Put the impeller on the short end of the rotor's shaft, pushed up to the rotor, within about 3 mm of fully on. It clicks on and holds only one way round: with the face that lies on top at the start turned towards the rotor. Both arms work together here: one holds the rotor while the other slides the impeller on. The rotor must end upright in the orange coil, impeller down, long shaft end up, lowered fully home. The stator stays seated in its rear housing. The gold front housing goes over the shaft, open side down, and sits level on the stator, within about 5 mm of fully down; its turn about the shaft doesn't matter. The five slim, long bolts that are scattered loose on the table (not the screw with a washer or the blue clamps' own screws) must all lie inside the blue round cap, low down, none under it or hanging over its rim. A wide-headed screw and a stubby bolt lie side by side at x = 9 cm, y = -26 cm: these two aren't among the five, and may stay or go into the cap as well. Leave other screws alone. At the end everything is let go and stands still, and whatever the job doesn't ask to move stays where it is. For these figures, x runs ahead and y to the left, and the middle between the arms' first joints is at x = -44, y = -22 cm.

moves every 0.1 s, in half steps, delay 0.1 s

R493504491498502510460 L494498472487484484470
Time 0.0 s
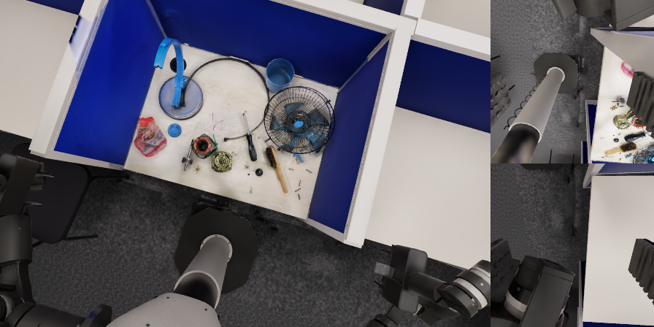C585 R599716191499600496528505596080e628718163 L357713248503600491527508596080e317717255

R479508483498500521460 L490496444475464466470
R471512471488494525460e513512464 L481496430452470476485e401522421
R465514460476490527476e517506457 L478494422434484486500e410520418
R468514446465490527489 L486492429421486492500
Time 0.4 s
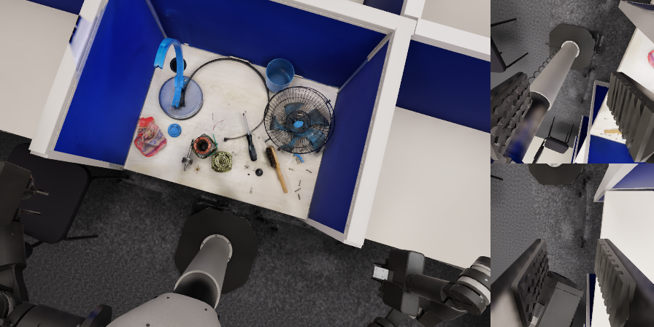C585 R595718186485598488526516595029e629721159 L355712236522592467515530594052e306722245

R463512442459486531500 L495490433412490492500
R457512441453484535500e497526471 L511490446412490492500
R456510439446486536500e501524460 L521490459412488492500
R458506438436492534500 L535492473411482490500
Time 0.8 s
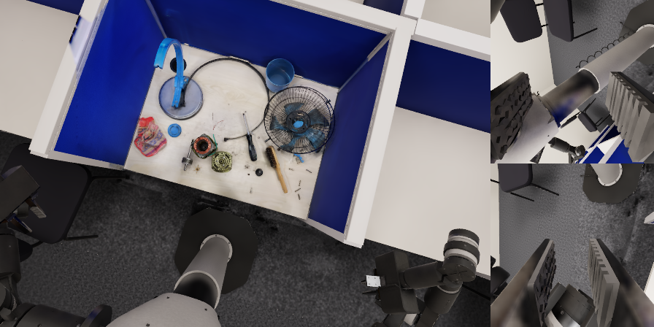C585 R588721173465582454509552585022e629726152 L356709222532553421514580559051e297730230

R454504442433496537500 L545498486413476490500
R451504450427502537500 L558506500416470489500
R451502456422506533500e488538439 L569514511418466490500
R448502468419508530500e487536436 L579524524419460491500
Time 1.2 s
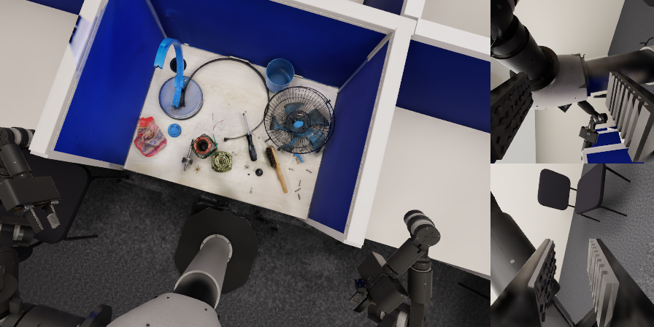C585 R579721161449536422491588547022e626734142 L367708220551495414517599504050e295742210

R447502476418510525500 L585534535421456492500
R440504488418512521500 L595544543425450493500
R440504499415512517500 L601552550431446495500
R437510511415510513500 L598564555433444501500
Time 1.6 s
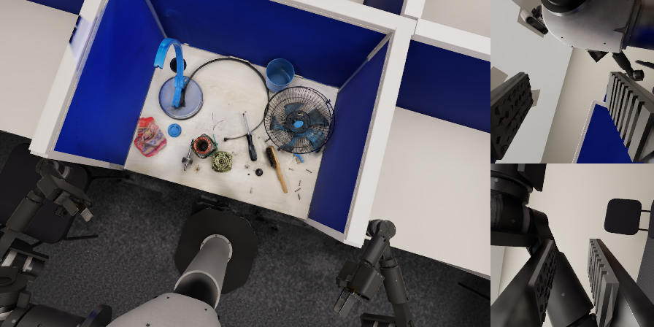C585 R567721158440477424478597488022e623741128 L388716230574452454530586459050e299753185

R436514519414506510500 L599572560431442504500
R431516530415500508500 L598578557436444508500
R428518538416496509500 L595582552440446514500
R425524545419490508500 L588586553444446520500
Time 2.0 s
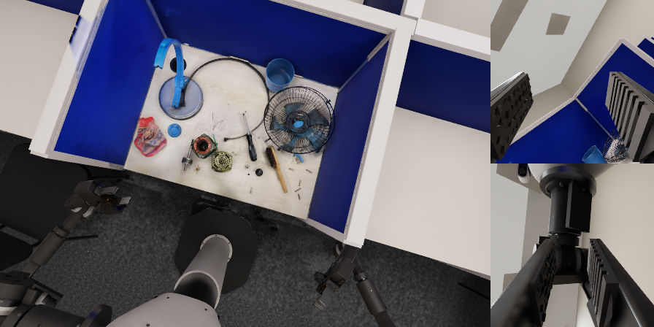C585 R554724164439433457473568432022e618747115 L410731244585449516549564441050e312759156

R425528551419486508500 L584588554447446524500
R421530561423482508500 L579592554450448532500
R420532563427476509500 L577596551453454535500
R420534569430474508500 L574588541461460538500
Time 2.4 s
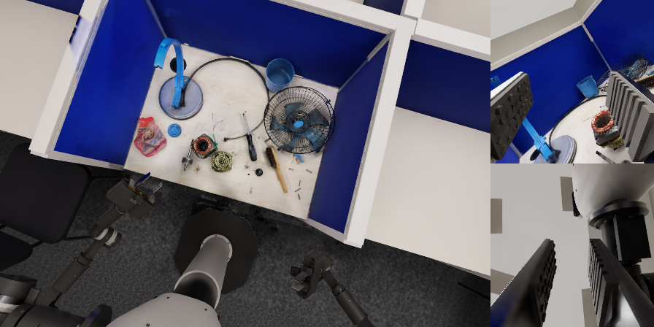C585 R538732176444417498482514403022e611751109 L428754257576485563560555441050e330761137

R420536569434472508500 L571584538465462544500
R419534571439470507500 L564582528469468550500
R418534574441468506500 L562582519470476553500
R420534573446468506500 L556572510474488559500e574538606
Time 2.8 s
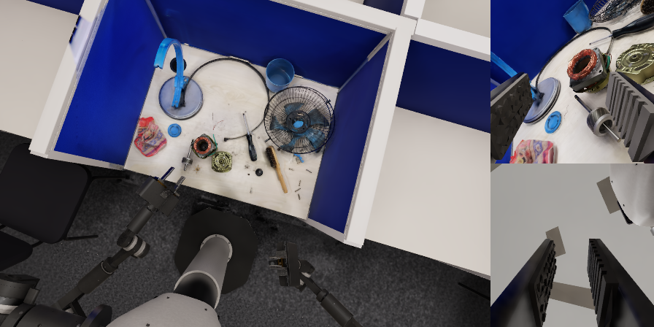C585 R521742191443423529504462407022e606755110 L441776264552530580553562442050e346766143

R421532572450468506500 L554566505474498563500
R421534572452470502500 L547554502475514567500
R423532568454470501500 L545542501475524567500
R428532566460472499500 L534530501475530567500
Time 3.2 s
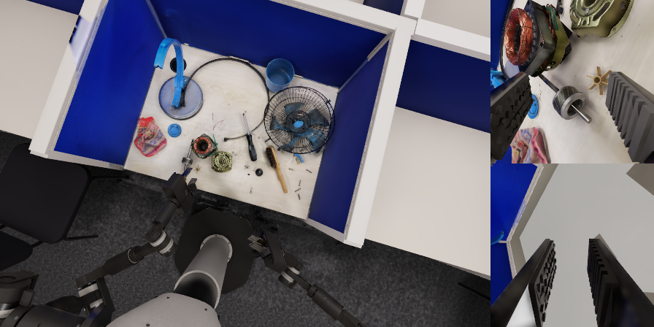C585 R504752206435438544524429434022e603757118 L450792263529567568515567427050e364772165

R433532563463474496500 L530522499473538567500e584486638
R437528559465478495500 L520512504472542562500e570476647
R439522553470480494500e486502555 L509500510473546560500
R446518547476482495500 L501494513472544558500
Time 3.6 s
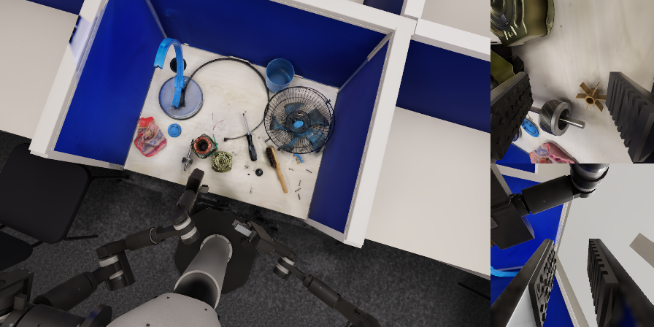C585 R491762219425454547531412464022e602758129 L455800260505590544459542419050e382769191

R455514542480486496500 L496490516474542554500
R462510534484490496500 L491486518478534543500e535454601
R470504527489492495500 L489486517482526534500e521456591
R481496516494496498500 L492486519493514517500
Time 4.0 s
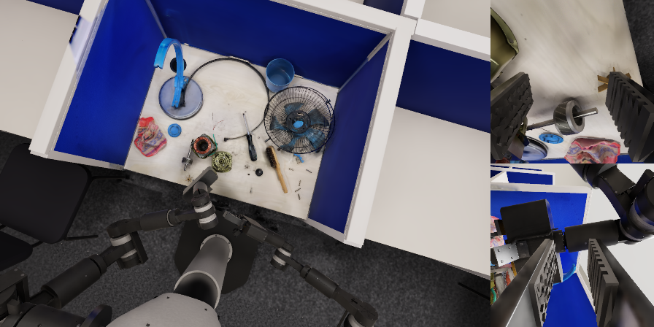C585 R483767226418465546530406482022e600757138 L455799260482595527426505433050e393761210

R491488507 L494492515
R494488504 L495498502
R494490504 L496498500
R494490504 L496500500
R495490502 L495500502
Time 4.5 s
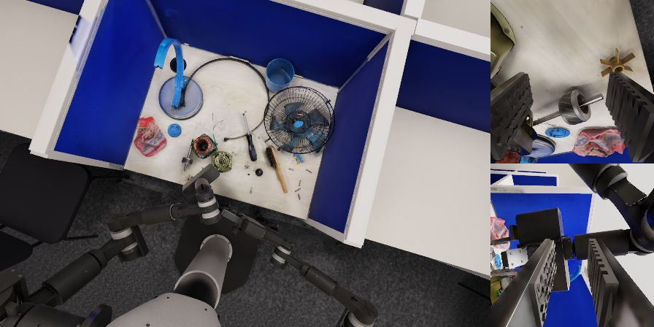C585 R482768227417467545529406484022e600757140 L454798263478594526423500436050e394758215

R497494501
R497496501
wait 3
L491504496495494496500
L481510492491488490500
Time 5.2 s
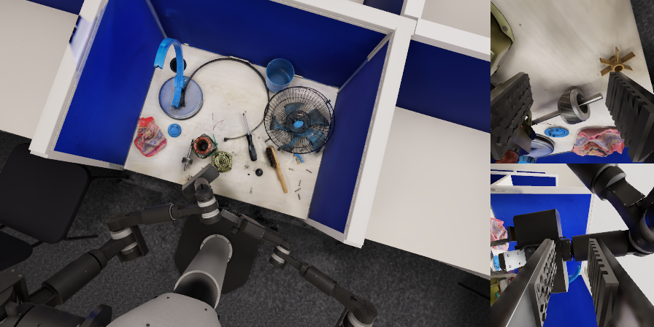C585 R481767227417467545529406484022e599757140 L453798263479594526424500435050e393758215

L467516486482482480500
L454520481475476472500e436524498
L453524483476474475500e432522498
L453526489480478479500
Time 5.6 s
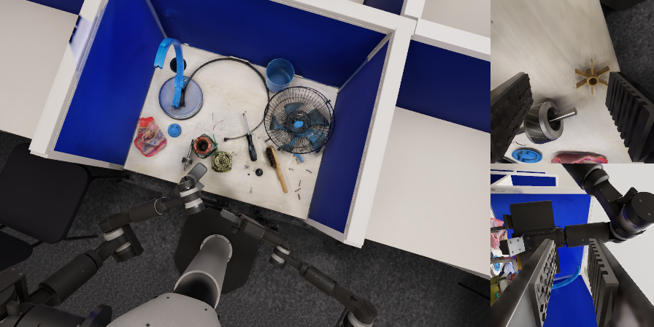C585 R481767227417467545529406484022e599757140 L447801259491599509434501425050e385762213

L469532492486486486500
L481538494491492494500
L491536496
L497534497e478502506
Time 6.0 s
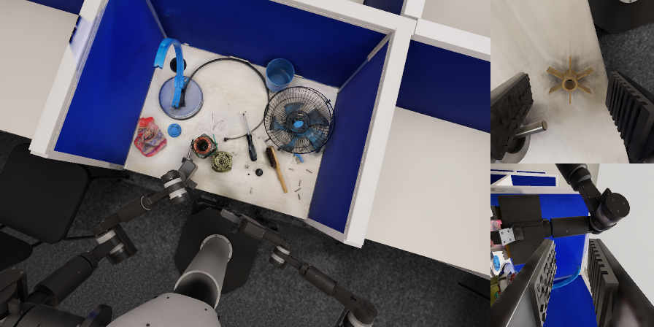C585 R481767227417467545529406484022e599757140 L442807258501600500442500419050e377765210

L499522497e479498513
L497512503502502501500
L498506504502502501470
L500502500499500502470
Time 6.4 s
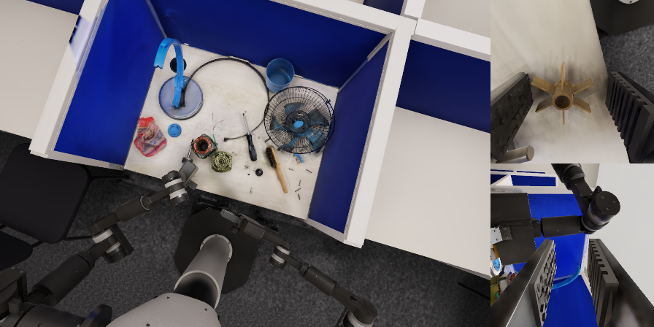C585 R481767227417467545529406484022e599757140 L441812257501600499442500419042e374765211

L500500500500500500486
L500500500500500500488
L500500500500500500488
L502500501500500500488
hold
L499486502
L499474502
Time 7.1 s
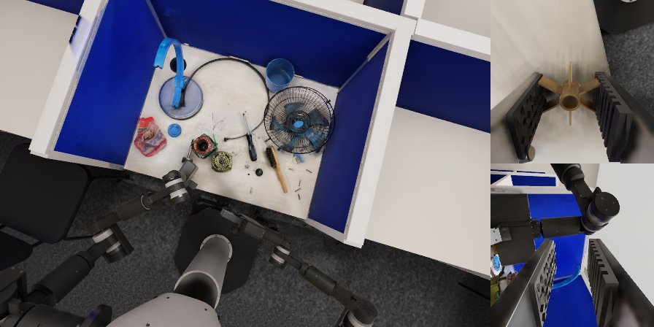C585 R481767227417467545529406484022e599757140 L441812257500600499442499419032e374765211

L512452498496500490490
L523434496489498478490
R500498506 L536422495478496463490
R497498514 L545414495471496449490e492496519
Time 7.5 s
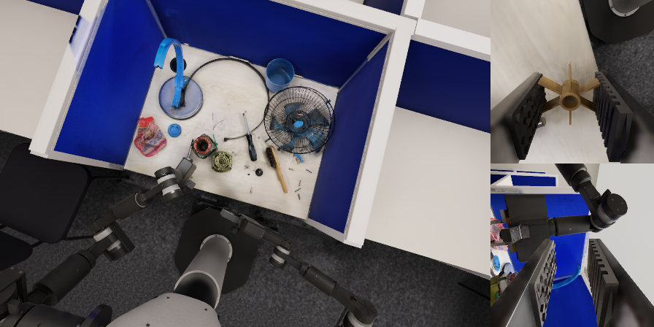C585 R481767227417466545529406484022e599757141 L443802256511599492443500418032e375765213

R493500527 L550410494466494441490e486498514
R489502539 L549412492463492437490
R483504552 L546416493460490438490
R482504560 L548416487458492438490
